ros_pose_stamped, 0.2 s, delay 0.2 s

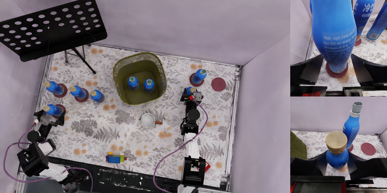R 571 -270 130, 98 6 -17, 6 -100 0, 54. L 350 460 63, 98 -20 -7, -20 -98 -1, 87. Camera 300 -60 1547, 14 2 -99, 16 -99 0
right_pose: {position: {x: 0.5708, y: -0.2702, z: 0.1297}, orientation: {x: -0.765, y: -0.025, z: -0.643, w: 0.020}}
right_gripper: {position: 0.0545}
left_pose: {position: {x: 0.3504, y: 0.4597, z: 0.0634}, orientation: {x: 0.728, y: -0.080, z: 0.677, w: 0.064}}
left_gripper: {position: 0.0867}

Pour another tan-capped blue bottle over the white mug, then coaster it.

right_pose: {position: {x: 0.5695, y: -0.2706, z: 0.1611}, orientation: {x: -0.746, y: -0.026, z: -0.665, w: 0.020}}
right_gripper: {position: 0.0124}
left_pose: {position: {x: 0.2965, y: 0.4504, z: 0.0823}, orientation: {x: 0.747, y: -0.063, z: 0.651, w: 0.114}}
left_gripper: {position: 0.0872}
